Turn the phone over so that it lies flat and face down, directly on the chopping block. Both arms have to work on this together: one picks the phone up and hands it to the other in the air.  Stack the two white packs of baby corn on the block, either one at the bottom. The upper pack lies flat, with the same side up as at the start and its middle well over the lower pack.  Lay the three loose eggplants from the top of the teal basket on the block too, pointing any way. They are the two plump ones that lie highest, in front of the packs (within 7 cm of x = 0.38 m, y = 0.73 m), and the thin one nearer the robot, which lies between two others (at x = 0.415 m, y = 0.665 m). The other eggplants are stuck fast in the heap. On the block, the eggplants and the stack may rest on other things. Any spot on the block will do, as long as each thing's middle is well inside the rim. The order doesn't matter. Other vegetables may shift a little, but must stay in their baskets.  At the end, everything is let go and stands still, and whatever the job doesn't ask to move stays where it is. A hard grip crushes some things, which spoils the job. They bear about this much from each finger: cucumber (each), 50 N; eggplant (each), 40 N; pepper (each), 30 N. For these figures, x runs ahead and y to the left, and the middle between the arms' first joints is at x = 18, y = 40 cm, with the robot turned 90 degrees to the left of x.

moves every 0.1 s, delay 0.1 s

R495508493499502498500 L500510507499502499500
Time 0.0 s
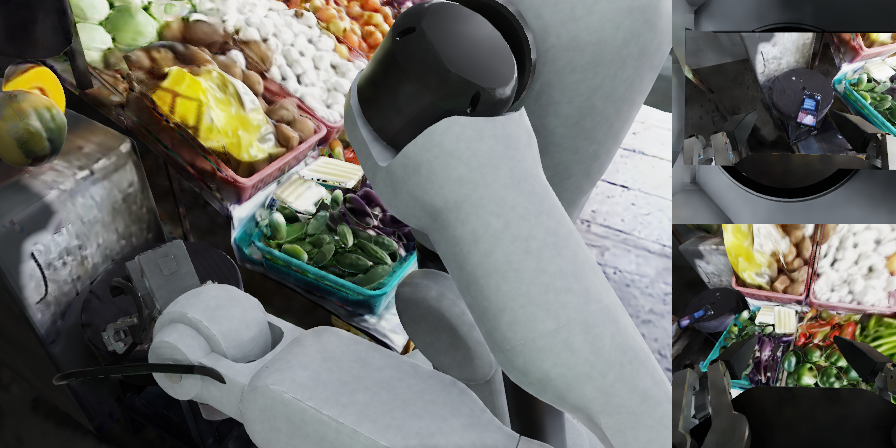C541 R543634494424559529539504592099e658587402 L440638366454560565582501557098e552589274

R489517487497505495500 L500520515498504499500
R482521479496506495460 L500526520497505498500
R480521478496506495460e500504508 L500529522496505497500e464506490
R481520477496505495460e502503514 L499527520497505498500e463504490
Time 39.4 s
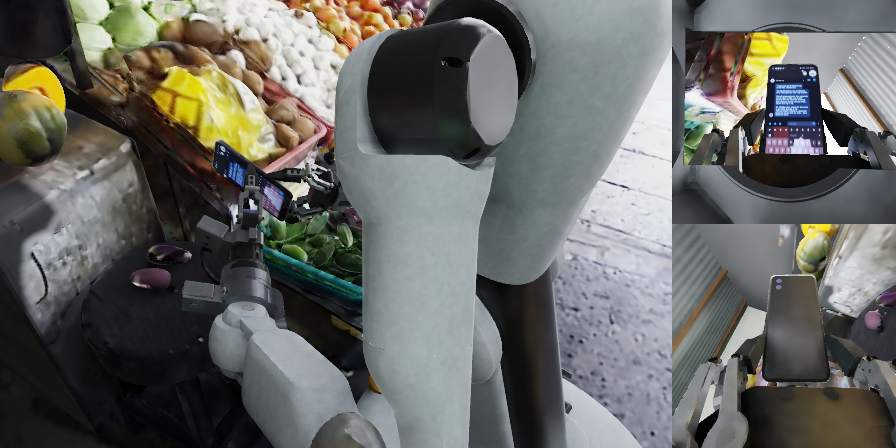C541 R467636429404479480474594523078e612609478 L463633435491475597526406478078e516619293

L500499500500500500522
L500500500500500500517
R499498504 L500501500500500499505
R499498504 L496504487
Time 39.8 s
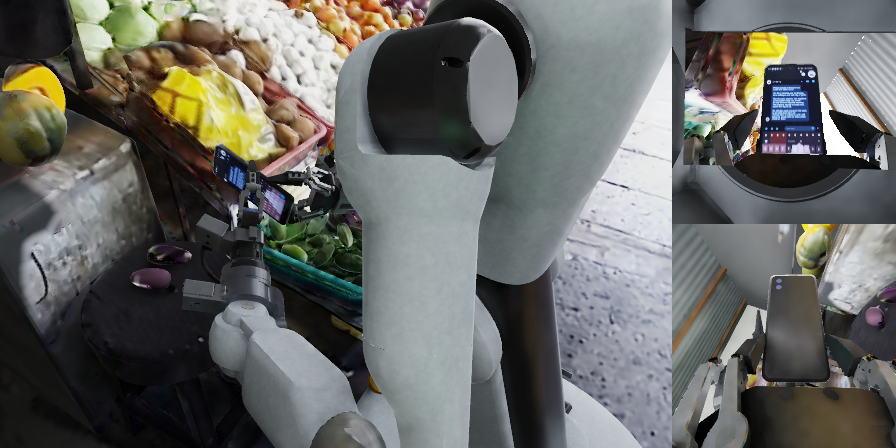C541 R468637428405479478475594522078e612609478 L463633435492475596526406478098e516619293

R499498503 L493506474
R500499502 L490509465497499502500
L490508465496499503500
L490505465496499504500
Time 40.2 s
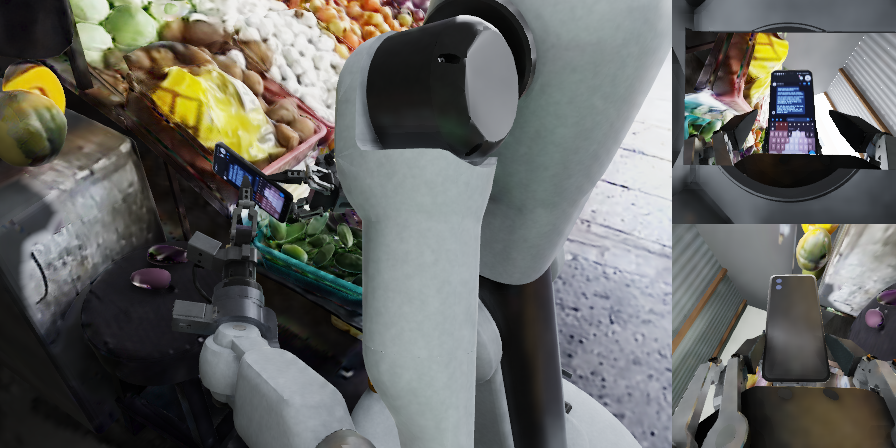C541 R468637428405479479474594523078e612609478 L461635426492476597526406479098e516616288

L493502479497499503500
L493502479493499506500
L491501471488498511500
R496504497504500498490 L488501469485498513500e503470473
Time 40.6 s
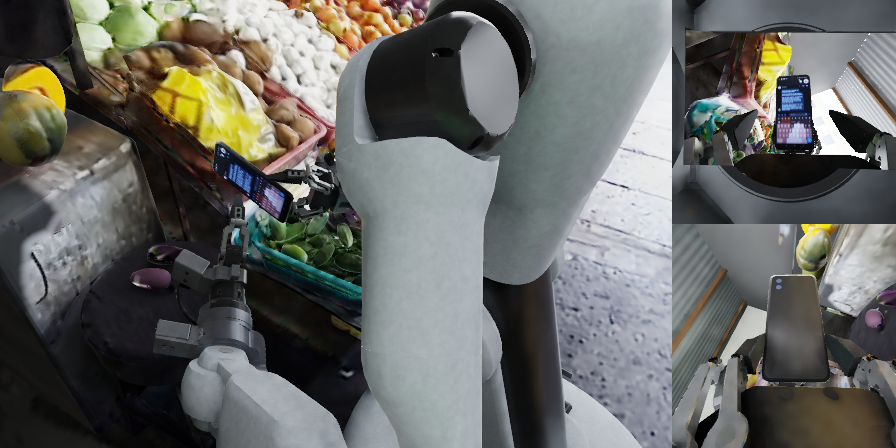C541 R468637429404479479474594523078e611608478 L458637414492485599534407488098e515607279

R492508493508499496490 L492498476486499512500e504472478
R489510489512497495490 L493497478487498512500
R487512487515496494490 L492498478486498513500
R485513486517496493490 L493498479486499513500
